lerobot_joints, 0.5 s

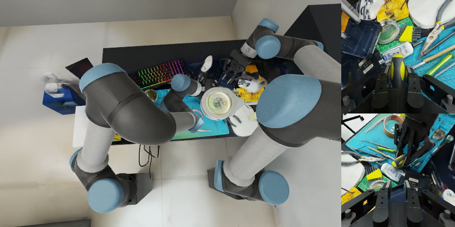R joints -196 -68 98 -94 -74 210, 524 -253 116, -32 38 -87, 76 64 0, 26. L joints -231 -52 114 -187 -108 50, 470 -168 38, 12 -63 -77, -94 17 -29, 29. Camera 75 56 898, 32 0 -95, -5 -100 -2
{"right_j1.pos": -196.3, "right_j2.pos": -68.0, "right_j3.pos": 97.8, "right_j4.pos": -94.1, "right_j5.pos": -74.1, "right_j6.pos": 209.9, "right_grip.pos": 30, "left_j1.pos": -230.7, "left_j2.pos": -52.4, "left_j3.pos": 113.6, "left_j4.pos": -187.2, "left_j5.pos": -107.7, "left_j6.pos": 49.6, "left_grip.pos": 34}

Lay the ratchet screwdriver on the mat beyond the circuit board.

{"right_j1.pos": -196.3, "right_j2.pos": -68.0, "right_j3.pos": 97.8, "right_j4.pos": -94.1, "right_j5.pos": -74.1, "right_j6.pos": 209.9, "right_grip.pos": 31, "left_j1.pos": -229.9, "left_j2.pos": -58.0, "left_j3.pos": 115.6, "left_j4.pos": -183.4, "left_j5.pos": -108.3, "left_j6.pos": 50.4, "left_grip.pos": 0}
